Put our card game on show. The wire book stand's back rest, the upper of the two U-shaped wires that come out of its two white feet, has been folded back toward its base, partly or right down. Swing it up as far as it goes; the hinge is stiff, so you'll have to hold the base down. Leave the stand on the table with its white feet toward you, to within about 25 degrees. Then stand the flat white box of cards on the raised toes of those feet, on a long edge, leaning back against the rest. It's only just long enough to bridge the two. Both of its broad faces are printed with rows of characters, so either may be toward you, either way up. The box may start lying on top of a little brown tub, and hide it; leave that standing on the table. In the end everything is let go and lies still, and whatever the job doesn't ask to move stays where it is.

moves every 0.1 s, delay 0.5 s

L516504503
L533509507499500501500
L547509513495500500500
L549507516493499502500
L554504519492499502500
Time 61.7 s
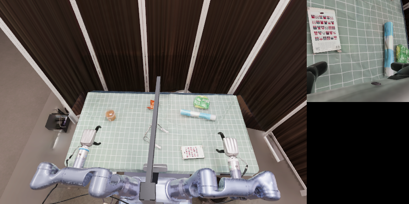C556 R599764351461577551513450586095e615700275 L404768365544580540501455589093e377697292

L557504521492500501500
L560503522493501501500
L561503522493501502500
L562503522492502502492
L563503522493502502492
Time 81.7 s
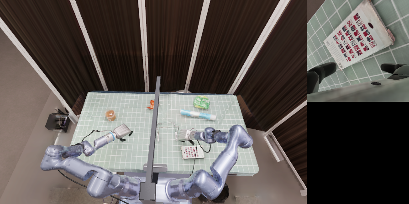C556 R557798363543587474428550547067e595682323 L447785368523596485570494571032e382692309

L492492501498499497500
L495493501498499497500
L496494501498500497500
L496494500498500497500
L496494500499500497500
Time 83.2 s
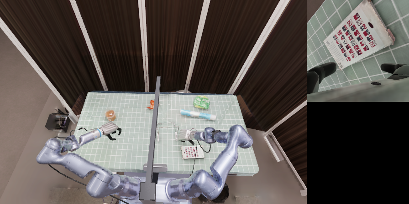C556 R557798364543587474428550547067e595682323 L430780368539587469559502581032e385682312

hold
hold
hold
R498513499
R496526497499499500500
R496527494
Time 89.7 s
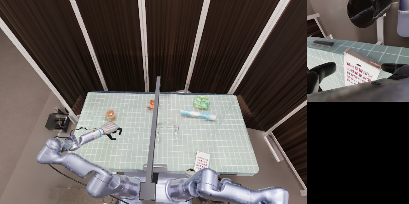C556 R566801305557578525418554518068e611692257 L431779368539587469560501580032e385682313

R513511493514479484493
R514512495513480484500
R514512500512480483495
R515512503512481482500
R513511507511481481500
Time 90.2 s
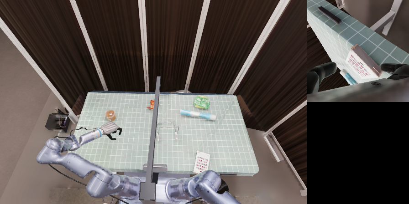C556 R570805297552551568429571500065e596696232 L431779368539587469560501580032e385682313

R513511508509482481500
R511509511508481481500
R510508512508482481500
R507505515507483482500
R505504515505485482500
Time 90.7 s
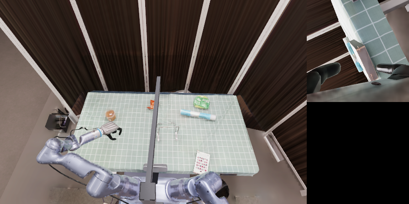C556 R578811295531519593458591495054e582707223 L431779368539587469560501580032e385682313

R502501510503491489500
R499500504501497497500
hold
hold
hold
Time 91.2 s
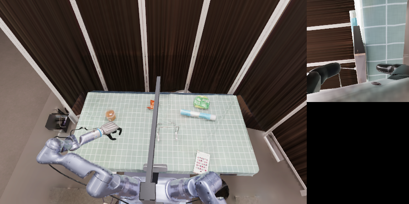C556 R583815300501502600493600498054e579714223 L431779368539587469560501580032e385682313

hold
R499500509
R498500516
R497499518
R498499510501498499500
R499499508
R500500508
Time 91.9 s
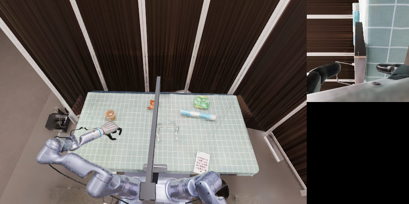C556 R583815303497501600499600499054e581715224 L431779368539587469560501580032e385682313

R499500508
R498500507
R499500505
R498500506
R499500508
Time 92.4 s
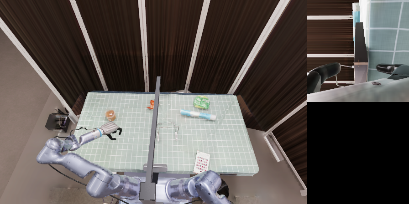C556 R583815309497500600499600500054e587715228 L431779368539587469560501580032e385682313

R499499507
R499499504501499500460
R500500501500500500460
R501500500500500500478
R500499501500499500488
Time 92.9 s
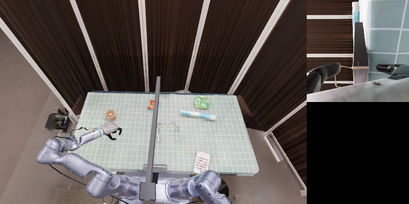C556 R582815312496500600499600500054e588716230 L431779368539587469560501580032e385682313

R501499501500501500489
R500500501500500500489
hold
hold
hold
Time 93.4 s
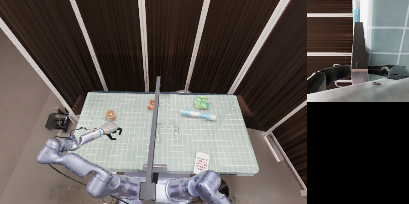C556 R582815313495500600499600500017e588717230 L431779368539587469560501580032e385682313

hold
R501496499
R500493499
R500485500
R501479500
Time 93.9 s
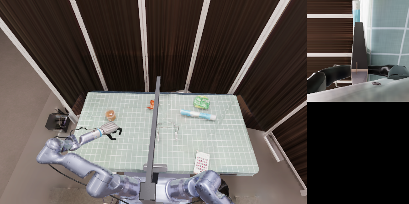C556 R582815313495500600499600500017e589717230 L431779368539587469560501580033e385682313

R501479501504495494490
R499483501507490489490
R496485503509488486490
R494486505509488486490
R491485508510487486490
R488485511511486485490e494501496
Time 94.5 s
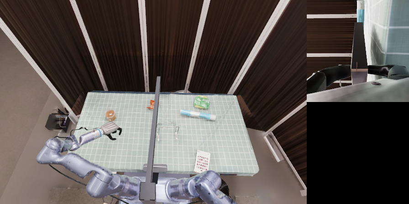C556 R582808314494499600500600501017e588713228 L431779368539587469560501580033e385682313

R485485514511485484490
R482485516512484484490
R482484519513484484490
R480485520512484484490
R477486523512484484490
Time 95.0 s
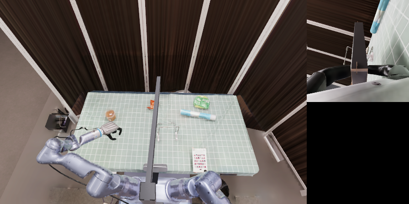C556 R579800317469489594524595519017e585710225 L431779368539587469560501580033e385682313

R477486525513483484490
R476486528514483485490
R475486529514483485490
R474488530513483485490
R474489530514483485490
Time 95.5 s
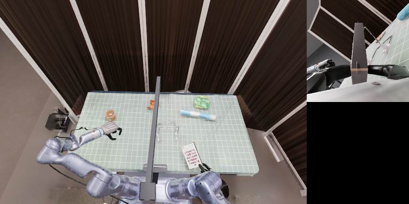C556 R570793326438486577541579547017e581716225 L431779368539587469560501580033e385682313

R474490531514483485490
R474491531514483485490
R475492531514483486490
R476494531514483486490
R478496530515483486490
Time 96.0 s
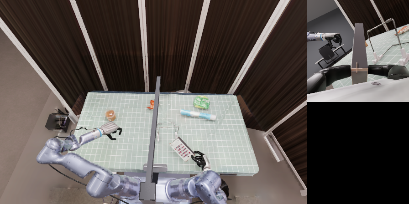C556 R557787340414494551541552575017e582726230 L431779368539587469560501580033e385682313

R479496529515483487490
R483499526515484487490
R485500524515484487490
R490505521513486488490
R492507520513487490490
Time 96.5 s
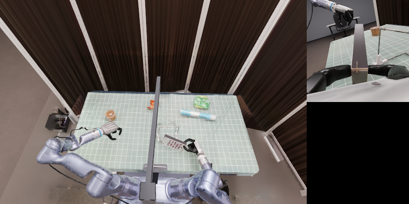C556 R545784356403512522525523594017e589736246 L431779368539587469560501580033e385682313

R495504512507493495490
R496499504502498499490
R498498500e503497503
Re503497503
R499498500
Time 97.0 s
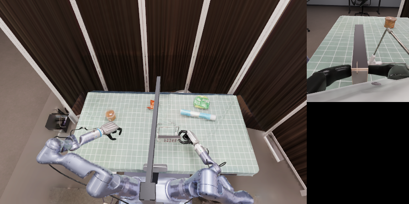C556 R539786368405533501500496600017e597740265 L431779368539587469560501580033e385682313

R499498500
hold
hold
hold
hold
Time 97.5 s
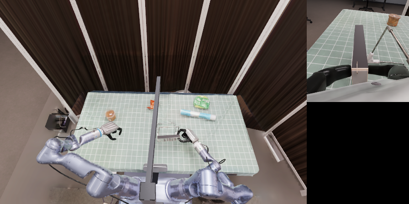C556 R538787370407536498496493600017e598740270 L431779368539587469560501580033e385682313

hold
hold
R500506504501499504490
R500510506502498508490
R499508504502498507490
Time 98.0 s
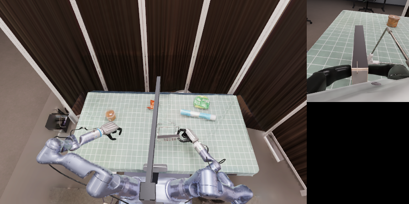C556 R538787370406535499496492600017e598740271 L431779368539587469560501580033e385682313

R497504504502499503490
R498504505502500501490
R499505505
R499505504
R499506504
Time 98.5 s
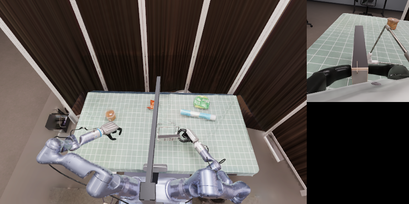C556 R539790371405530498495491599017e598741275 L431779368539587469560501580033e385682313

R499503502
R499502501
R499504501
R500504501
hold
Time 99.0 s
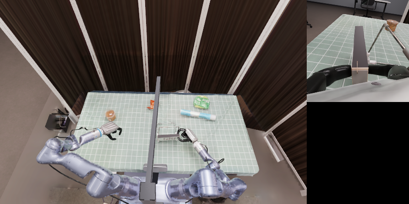C556 R538792373404528498495488599017e596744278 L431779368539587469560501580033e385682313

hold
hold
R499501500500500500514
R499501500500500500514
R500500500500500500509
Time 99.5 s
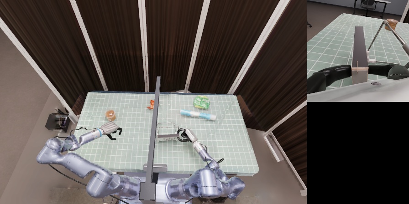C556 R538794374404528498495488599017e595745280 L431779368539587469560501580033e385682313

hold
hold
hold
R502499505500507501505
R504498509500514502505
R506499511499517503505
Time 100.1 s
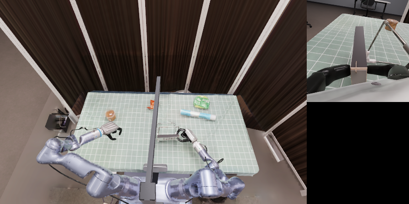C556 R538794374404528498495488599020e594745279 L431779368539587469560501580033e385682313

R507499513499518503505
R507499510499518504506
R507499506499517504505
R506500506499517503505
R505500508499517503505
R507499504499511505506
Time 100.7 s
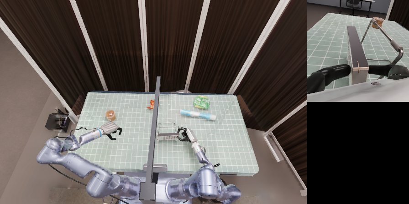C556 R539793377405527515512487598023e587750272 L431779368539587469560501580033e385682313

R510498499499504506505
R517497496500501501508e524491501
R523496494499500499508e530487501
R525493494499500501505
R522493494
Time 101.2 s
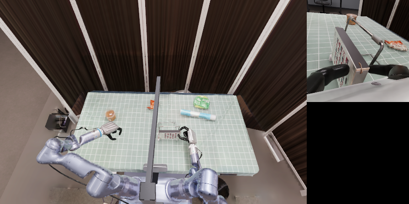C556 R542793381412524542540488591027e572756263 L431779368539587469560501580033e385682313

R518494494
R515495495
R511498497
R514495496
R519490495
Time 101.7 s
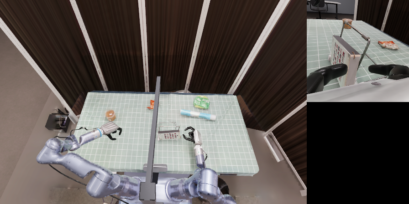C556 R552789379413521544543489590032e581752262 L431779368539587469560501580033e385682313

R515494497e514489499
R505500499e507495501
R498501499
R499502499
R499503499
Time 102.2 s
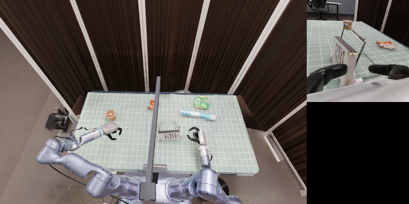C556 R559785377412521544542489590032e587747260 L431779368539587469560501580033e385682313

R499502499
R500501499
hold
hold
hold
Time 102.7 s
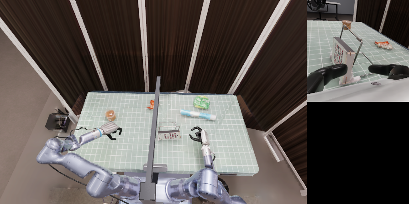C556 R562784376413521544543489590032e590745260 L431779368539587469560501580033e385682312

hold
R496506501497496498500 L514504501500496495500
R491512503494492497500 L527507503501493491500
R488515504493490497500 L536510501500493488500
R488515504493490496500 L537510502499492488500
R491513503494491497500 L531508501499494490500
R491512503495492498500 L532507501499494490500
R490514503494491496500 L534509503500493490500
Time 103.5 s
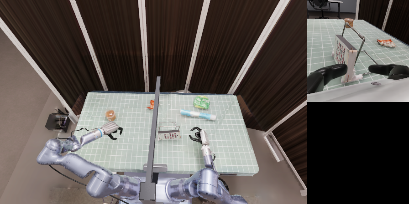C556 R561786377411524540539492592032e591744262 L434780369543586472558498582033e384684312

R489512503494491496500 L536508501499493489500
R490511503495491497500 L535508501499493488500
R489512502494491497500 L536508502500493488500
R489511502495491496500 L535509503500493489500
R489508501495492496500 L535508503500492488500
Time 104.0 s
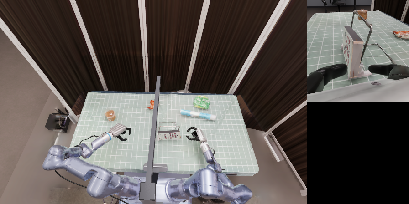C556 R556793378408531522524501597032e599740272 L451784370560577478546489588033e383699310

R489508500495492496500 L536508504500492488500
R490505500495493498500 L533507503500493489500e520536497
R495504500497495498500 L533507503500492489500
R498501500 L534509503500492488500
R499500500 L529507502500494489500
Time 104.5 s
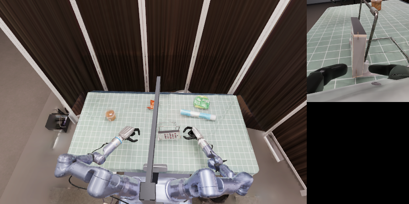C556 R551799380407537505510511599032e603734284 L468789371576564486532482593033e386718306

L523506502500494491500
L520506502500494492500
L519505501500495493500
L515504501500496494500
L509502500500497496500
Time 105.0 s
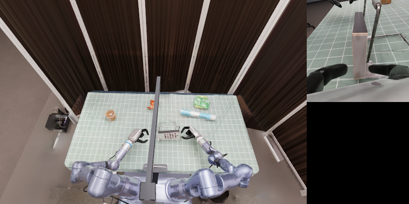C556 R548801380408539495502517599032e605730291 L484792372588548497516477596033e397737303

L507502500500498497500
L507502500500497496500e511505506
L508503500500497496500e512505507
L510502500500498496500
L509502501500498496500
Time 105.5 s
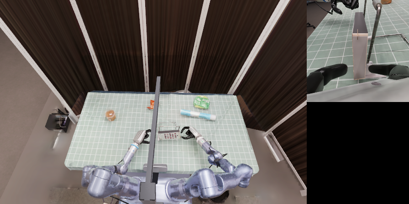C556 R548801380408540495502516599032e605730291 L493795373593537505504476597033e407747301

L509502500500498497500
L506501500
L503500500
Le502499505
Le502499505
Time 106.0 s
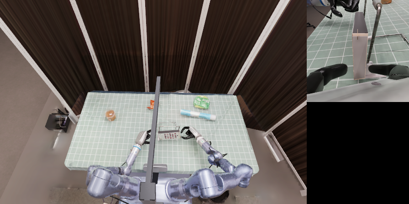C556 R548801380408540495502517599032e605730291 L496796373595530509498477597033e413749302

hold
hold
hold
hold
hold
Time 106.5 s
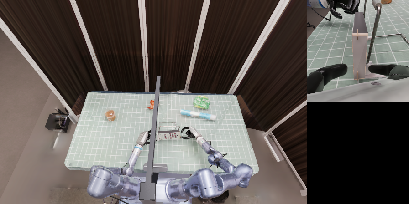C556 R548801380408540495502516599032e605730291 L498796373595528511496477597033e415751302

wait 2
R496502500
R492504499
R490504498
R493503498
R494502499
R493502499
R494502499
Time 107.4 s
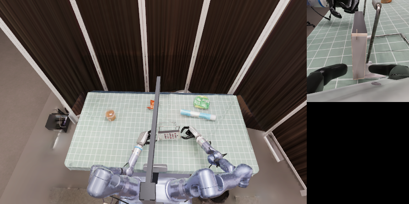C556 R547801380409541495502516599032e604731291 L498796373595528511496477597033e416751302

R496502499500501501493
R497502499500501501493
R497501499500501501491
R497501500500500500493
R498501499499500501476
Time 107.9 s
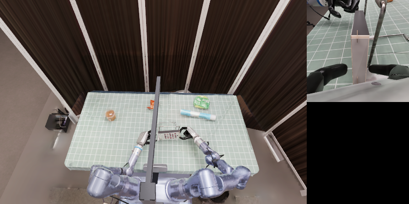C556 R544803380409541495501516599032e603734290 L498796373595528511496477597033e416751302

R498500499499500501479
R499501499500500500488
R499500499500500500488
R500500500500500501489
hold
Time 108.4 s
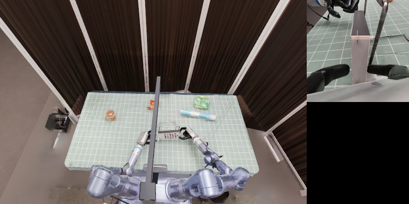C556 R543803380409540496502516599022e602736289 L498796373595528511496477597033e416751302

hold
hold
hold
R500500498505500500490 L501500500499499499500
R500499497511499501490 L502500500497498499500
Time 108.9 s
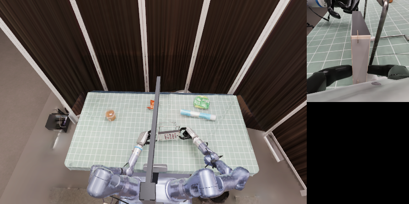C556 R542803380408540495502516599017e601736289 L498796373595528511496477597033e416751302

R499500495514498502490 L503500500496498499500
R498500494515497501490 L504499500496499499500
R497500494515497501490 L503500500496499499500e499498506
R497501494515497502490 L502500500496498499500e499497508
R497501496509498501490 L502499500
R497501497 L502498499
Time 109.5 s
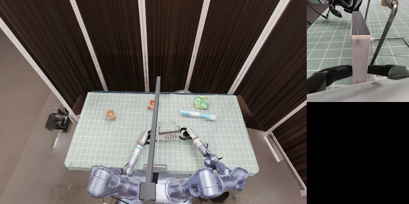C556 R543803379408540499501506600017e600738289 L498797373595529511495479598033e415751302

R497502498
R498502498
R498501498
R498501498
R499502499
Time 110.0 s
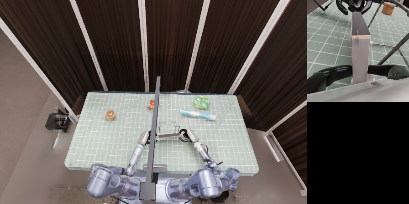C556 R543803377408539505498484599017e594743289 L499797373595529512493484598033e415750304

hold
hold
hold
hold
L506502502500501499500
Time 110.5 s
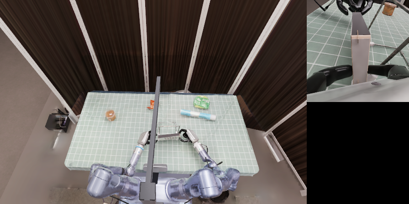C556 R542803377408539504498484599017e594744289 L499796373595529512493484598033e415750304

L510504504
L512503504501501499500
L508501502
L507501501e506499510
L507500501e507498511
L510501500
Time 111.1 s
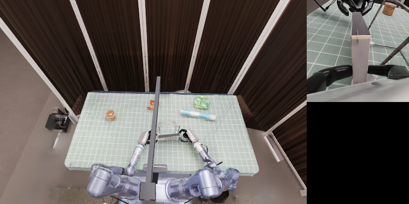C556 R542803377408539504498484599017e594744289 L500797374595528512493484598034e416750304

L509501500
L506501500500501500492
L505500501500501500492
L504500501500500500492
L503500500500500499494e505498508
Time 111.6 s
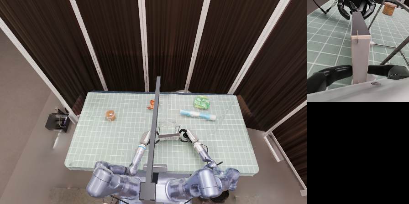C556 R543803377408539504498484599017e594744290 L504798374595528511493484598034e420751307

L503500500500500499477e504498509
L502500500501501501478
L501500500500501500488
L501500500500500500489
L501500500500500500489
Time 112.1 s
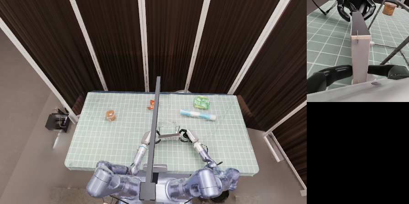C556 R543803377408539504498484599017e594744290 L506799374595528511493484598027e422751308

hold
hold
hold
hold
hold
